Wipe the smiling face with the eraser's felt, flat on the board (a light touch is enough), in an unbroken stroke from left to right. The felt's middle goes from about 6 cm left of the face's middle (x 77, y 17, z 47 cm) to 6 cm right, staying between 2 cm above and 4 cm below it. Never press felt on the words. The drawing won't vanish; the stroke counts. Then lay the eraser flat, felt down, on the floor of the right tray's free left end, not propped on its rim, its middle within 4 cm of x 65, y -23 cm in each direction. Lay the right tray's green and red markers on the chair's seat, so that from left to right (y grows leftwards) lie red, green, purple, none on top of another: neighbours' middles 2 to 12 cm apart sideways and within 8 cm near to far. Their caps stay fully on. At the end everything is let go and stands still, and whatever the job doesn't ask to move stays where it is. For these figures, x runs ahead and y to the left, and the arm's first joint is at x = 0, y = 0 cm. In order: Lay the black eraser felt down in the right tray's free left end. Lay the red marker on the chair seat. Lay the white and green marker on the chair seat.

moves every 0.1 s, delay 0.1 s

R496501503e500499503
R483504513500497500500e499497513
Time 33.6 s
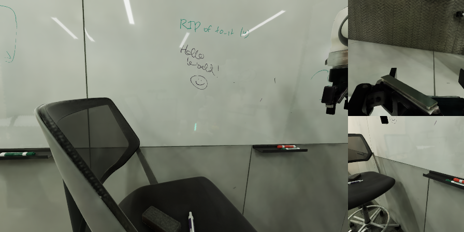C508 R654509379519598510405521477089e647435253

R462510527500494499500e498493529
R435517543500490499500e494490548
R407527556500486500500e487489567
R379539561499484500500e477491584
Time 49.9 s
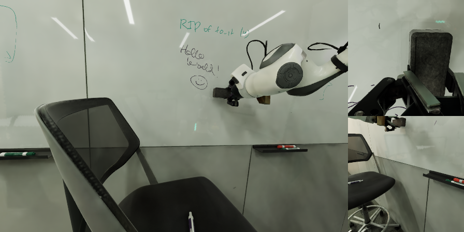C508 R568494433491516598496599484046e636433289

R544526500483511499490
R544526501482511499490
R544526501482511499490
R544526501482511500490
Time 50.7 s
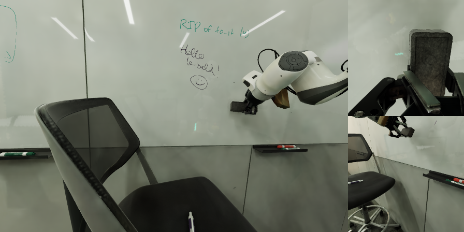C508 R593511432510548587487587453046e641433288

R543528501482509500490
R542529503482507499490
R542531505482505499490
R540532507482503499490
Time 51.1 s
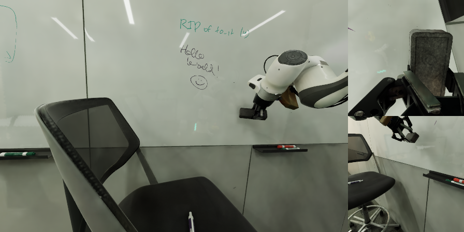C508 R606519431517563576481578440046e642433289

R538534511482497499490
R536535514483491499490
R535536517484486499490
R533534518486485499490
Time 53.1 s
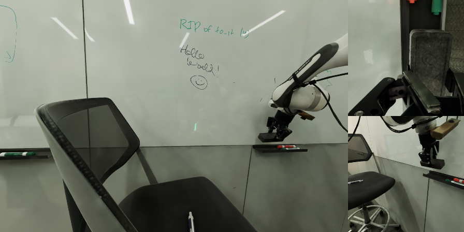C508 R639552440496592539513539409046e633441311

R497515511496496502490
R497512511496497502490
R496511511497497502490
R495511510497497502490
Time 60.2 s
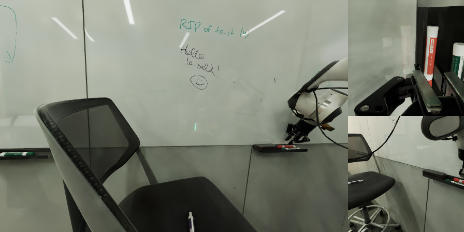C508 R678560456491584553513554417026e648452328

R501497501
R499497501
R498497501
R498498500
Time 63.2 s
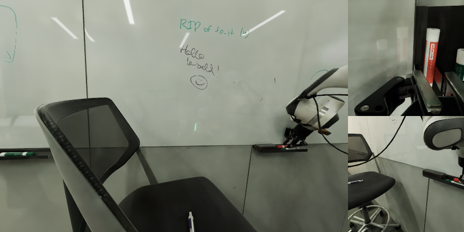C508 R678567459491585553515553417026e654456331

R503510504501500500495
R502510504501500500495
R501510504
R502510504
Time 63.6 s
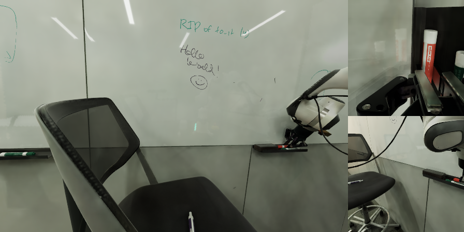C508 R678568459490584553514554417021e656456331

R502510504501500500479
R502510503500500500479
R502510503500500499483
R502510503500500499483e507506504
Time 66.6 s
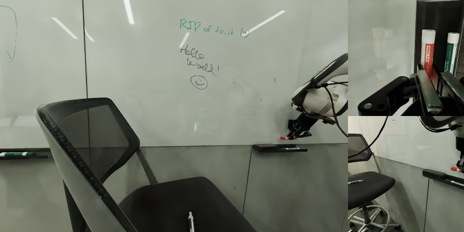C508 R676553452491587549515550414017e652447321

R501502503
R501502503
R501501503
R501501503
R501501503
R501501503
R497501502500501500490
R494501500
R481500494499505501490
R468500488498508501490
R466499484498509501490
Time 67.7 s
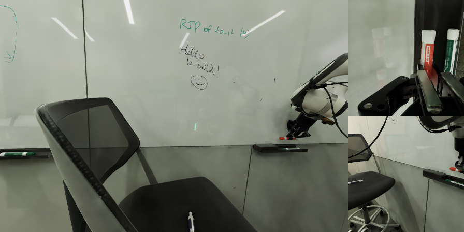C508 R673554452491587548512549413017e651447321

R461496480499510501490
R461494476499511501490
R461492473499512501490
R459492471499513501490
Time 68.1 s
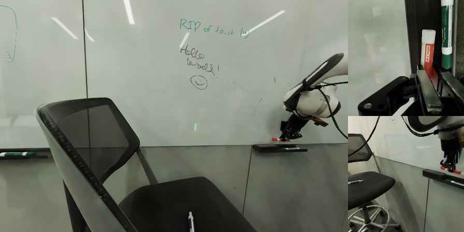C508 R661555449493589546502546411017e646445319

R458492470499513501490
R458492470499512501490
R458492471499512501490
R459492472499512501490
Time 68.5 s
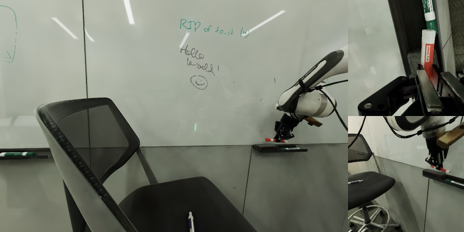C508 R648555442497590543491542410017e640442314

R459493473500512502490
R459495472499512502490
R459496471499512503490
R459497471499512503490
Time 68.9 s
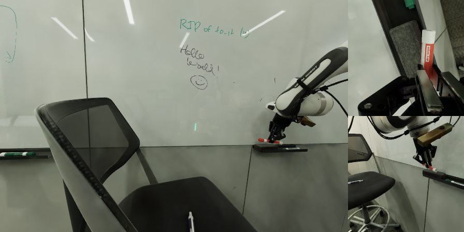C508 R635555436501591541480540411017e636440309

R460500469498512503490
R461503467498512503490
R463505467497512503490
R463506466497512503490
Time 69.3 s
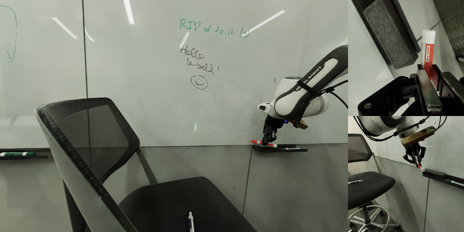C508 R622557429503592539468538413017e634438306

R463506467497512502490
R464505467497512502490
R463505467497512502490
R463505468497512502490
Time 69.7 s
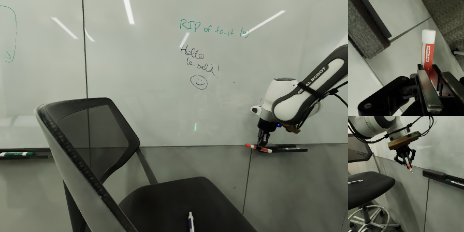C508 R610560421505593535456534417017e632438304

R463505468497511502490
R462505468497511503490
R462506468497511503490
R463506468498512502490
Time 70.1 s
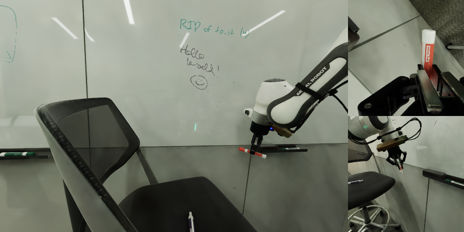C508 R598563413506595532446530422017e629438303

R462507469498512502490
R462507469497512502490
R462508470497511502490
R462509471497511502490
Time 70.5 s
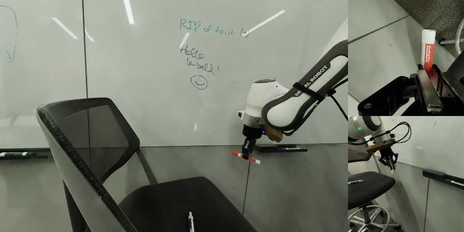C508 R586566404507596528436526428017e626438302

R461511472497511502490
R460512473497512502490
R459512474496512502490
R458512475496512502490
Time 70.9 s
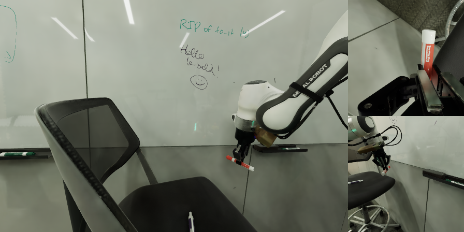C508 R575569396508596525427523435017e623438301

R457511477496512502490
R456512477496512502490
R455512476496513502490
R455513476496513503490
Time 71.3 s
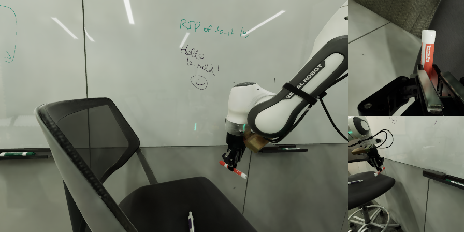C508 R563573388508597522420519443017e619440302

R455513476496513503490
R455513476495513503490
R455513476495513502490
R455512476495512502490
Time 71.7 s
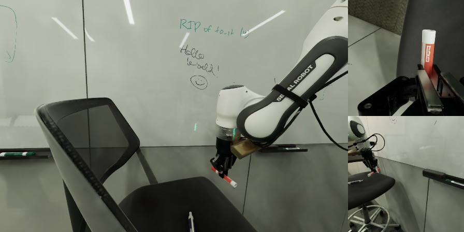C508 R551576380507598518413515453017e613442303

R454513475495512502490
R454513475495512502490
R454513475495513502490
R454513475496513503490
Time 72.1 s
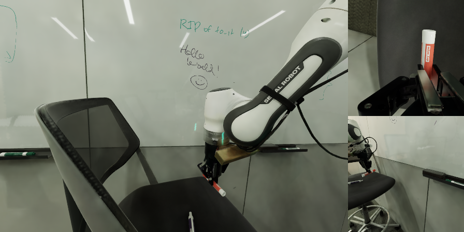C508 R539580372507599514408512463017e608445304

R454513475496513503490
R454513474495513502490
R454514473495513502490
R454513474495513502490
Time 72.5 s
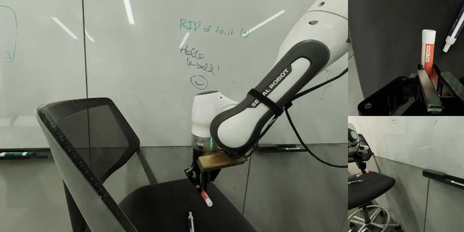C508 R527583365505599511404508474017e602448304

R454514474495513502490
R454514473495512502490
R454514473495512503490
R453514473495512503490
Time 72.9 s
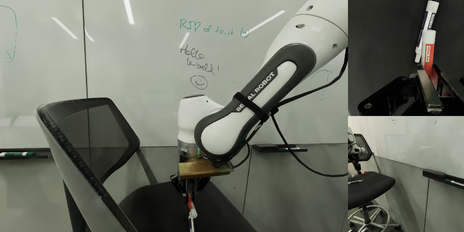C508 R515587357504600507401505486017e595452304

R453514473495513503490
R454513474494513502490
R457516475495512502490
R462517479495510501490
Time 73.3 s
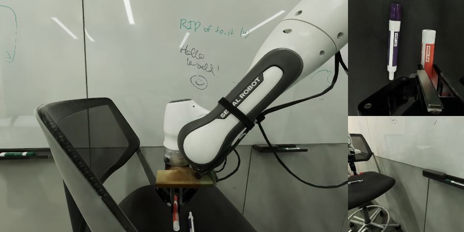C508 R503590350501600504400501497017e589457304

R472515484496507501490
R479516488496505500490
R484516491497503500490
R486515492497503500490
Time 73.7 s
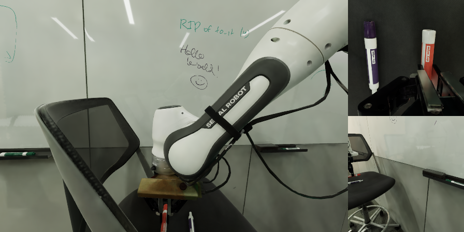C508 R496595345500600502400500503017e584462303

R487514492497502500490
R488513493498502501490
R489511493
R489510494
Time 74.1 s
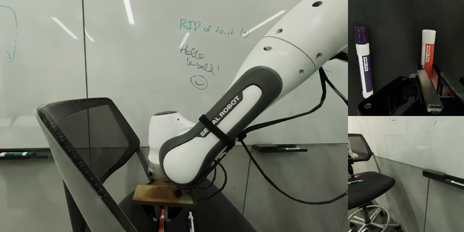C508 R494599344501600502400501504017e582465304

R489510495
R490508496
R490507496
R490506496
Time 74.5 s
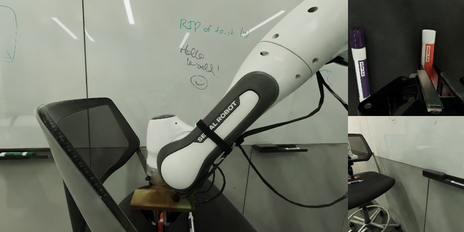C508 R494601343502600501400502505017e581467304

R491504497
R491503497
R492503497
R492503497
R492503497
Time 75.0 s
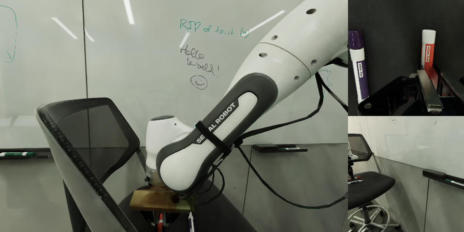C508 R493602343502600501400502505017e580467304

R493503497
R495503498
R497503498
R499503499
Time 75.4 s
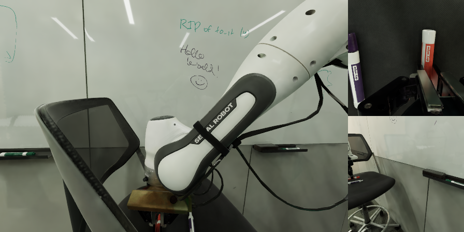C508 R492602343500600501400500506017e580468304

R500502499
R500502499
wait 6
R501501499499499500515
R501501499499499500515
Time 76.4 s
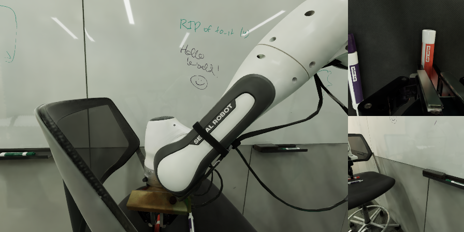C508 R491602343500600501400500506017e580468304

R501501499499499500515
R500498502500499500506
R499494504
R499493504
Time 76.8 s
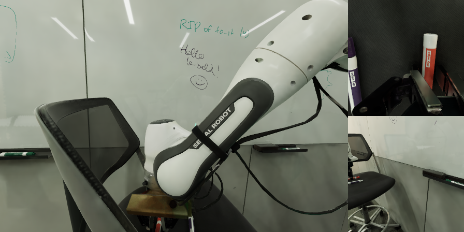C508 R491604342500600500400500505032e579469304

R501494503
R502495502
R503496502
R503496501
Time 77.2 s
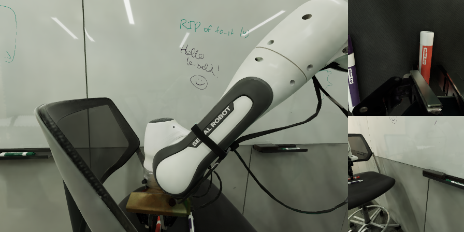C508 R491603342499600500400499505032e579469304

R503497500
R504492500
R505488500
R510478502
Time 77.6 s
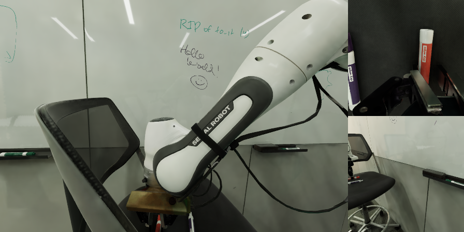C508 R490603343499600500400499505032e580468305

R515469504
R525465508500497497500
R533464511501495497500
R543471515502492496500
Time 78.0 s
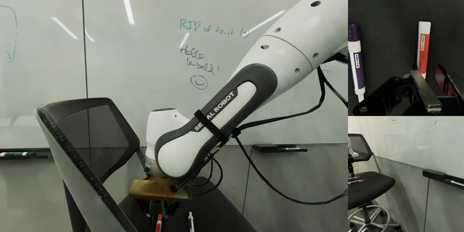C508 R492595346499600501400499504032e582465304

R550478517503490495500
R553484519503489494500
R555487520504488494500
R554488521505487494500
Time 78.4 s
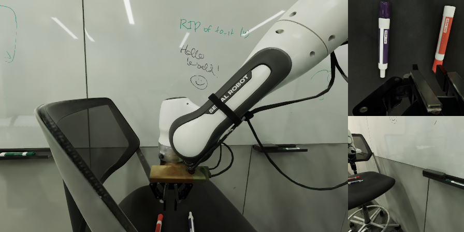C508 R502588352501600502400501495032e589458304

R553487521505487495500
R552486522505486495500
R550486522505486496500
R549486522505486496500
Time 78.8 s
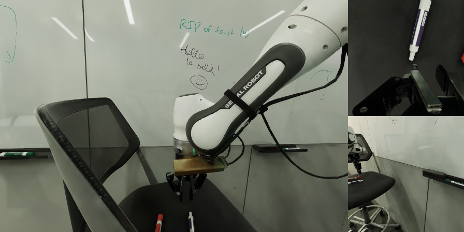C508 R515585360505600505402506483032e595453304

R548486523506486497500
R547487523506486497500
R546487523506486498500
R546487523506486498500
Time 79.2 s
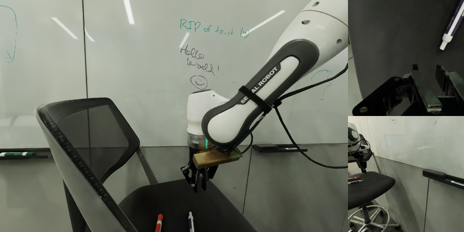C508 R528582368508599509405510471032e601449304

R546487523506486498500
R545487523506486497500
R545487522506486497500
R544486522506486498500
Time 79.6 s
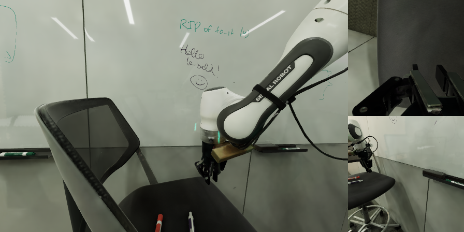C508 R541578376510599514410514460032e607445303

R543486522506486498500
R543486523506485498500
R543486523506485498500
R542487523506485498500
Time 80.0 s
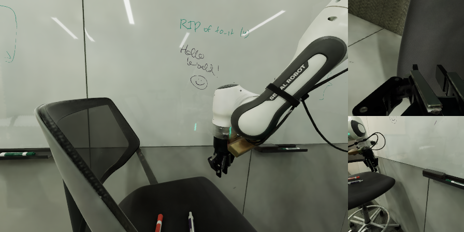C508 R553575383510598519416519449032e613442303

R542487523506486498500
R542487523506486498500
R541487522505486498500
R541486522505485498500
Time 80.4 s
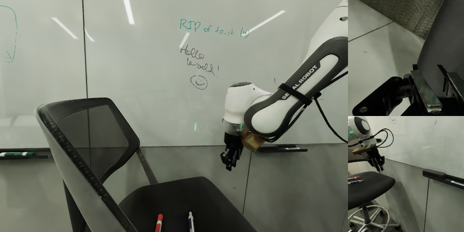C508 R566571391511597524424523440032e618440302

R541486522505485498500
R541486523506485498500
R541486523506485497500
R540487522506485497500
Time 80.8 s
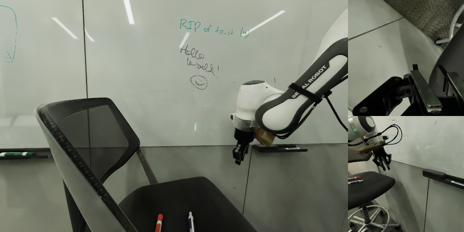C508 R578568399510596528433527431032e623438301

R539487522506485498500
R539487522506485498500
R539487523506485498500
R539486523505485497500
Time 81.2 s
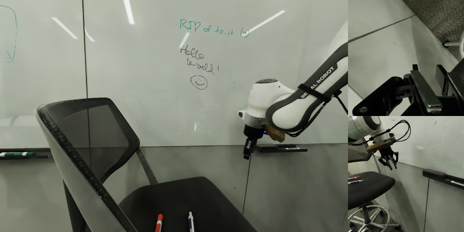C508 R591565407509594533443532424032e628437301

R538486523505485497500
R538486523505485497500
R537487522506486498500
R537487522505486498500
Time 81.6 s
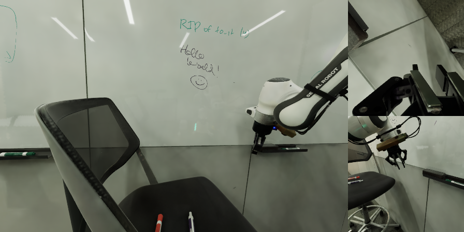C508 R603561415508592537455537419032e631437301

R536488522505486499500
R535488522505486499500
R536487523505486498500
R536488524505486498500
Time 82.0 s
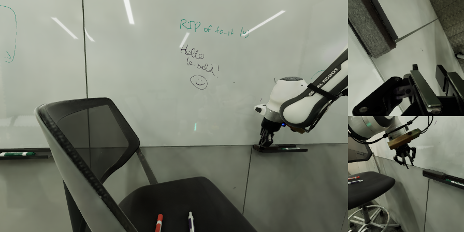C508 R616557422505591541467540415032e634437302

R536488525505486498500
R536490526505486498494
R537492526506486497494
R536495526506487497500
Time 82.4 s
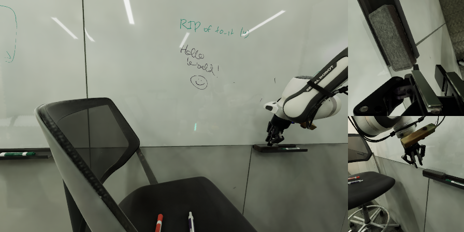C508 R628554428501590544479543413027e637437303

R538499526506487497500
R540502526506487497500
R541504526506487496500
R543504526506487496500
